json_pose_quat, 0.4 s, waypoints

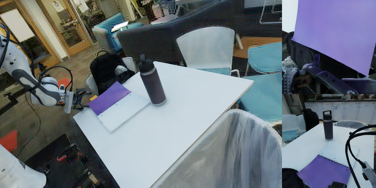R 436 446 38, 77 -4 -63, -63 4 -77, 88. Camera 275 -646 563, 37 77 -52, 73 -59 -34
{"arm": {"position": [0.436, 0.446, 0.038], "rotation": [0.296, -0.621, 0.657, -0.310], "gripper": 0.088}}

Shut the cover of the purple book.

{"arm": {"position": [0.454, 0.442, 0.026], "rotation": [0.287, -0.623, 0.659, -0.307]}}
